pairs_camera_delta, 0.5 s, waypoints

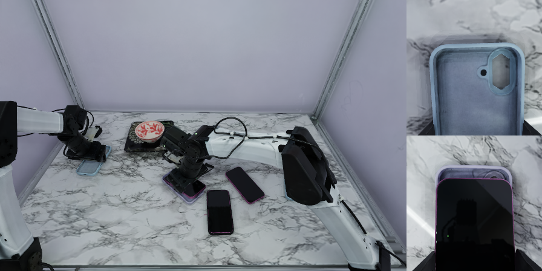R -62 154 756, -23 56 80, 69 -49 54, 72. L -417 88 863, 3 50 87, 99 9 -8, 75. Camera 645, 1 -76 -65

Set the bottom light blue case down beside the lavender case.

R: position x=+1 y=+4 z=+2 rotation rx=-0.6 ry=+0.2 rz=-0.2 grip=-11 | L: position x=+13 y=-26 z=-43 rotation rx=+3.0 ry=-2.6 rz=-2.3 grip=-10
